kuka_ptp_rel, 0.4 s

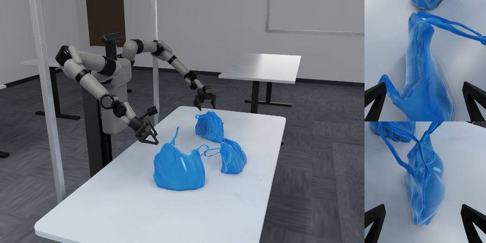R joints -26 116 -41 -122 78 0 -24, 414 -385 235, 66 36 -66, 46 -89 -1, 89. L joints -64 74 -84 -88 60 -8 -35, 455 296 171, 49 -60 -64, -78 -63 -1, 89. Camera 1002 -1654 820, -32 88 -34, 94 34 0

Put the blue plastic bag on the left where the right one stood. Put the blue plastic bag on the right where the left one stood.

R: PTP_REL {A1 4.54, A2 -8.78, A3 4.62, A4 2.80, A5 -2.78, A6 3.17, A7 5.17}
L: PTP_REL {A1 3.36, A2 -5.86, A3 1.99, A4 3.87, A5 -0.44, A6 -0.63, A7 2.80}
